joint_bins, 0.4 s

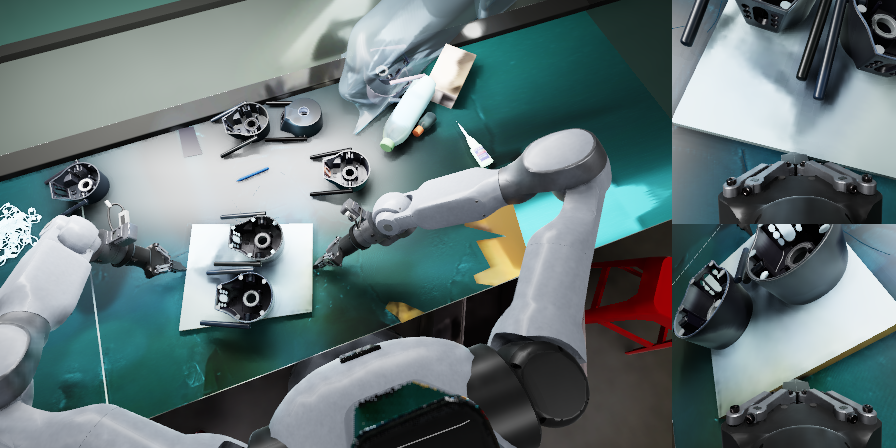R joints -151 -48 77 104 106 -14 -17, 346 16 10, -4 72 -69, 69 -48 -54, 0. L joints 145 40 -70 -59 -52 -17 68, 461 354 9, -22 -43 -88, -98 10 20, 0. Camera 133 27 978, 31 -11 -95, -34 -94 0

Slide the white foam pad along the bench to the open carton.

135 172 108 137 105 133 100 0 123 130 129 92 131 138 122 0
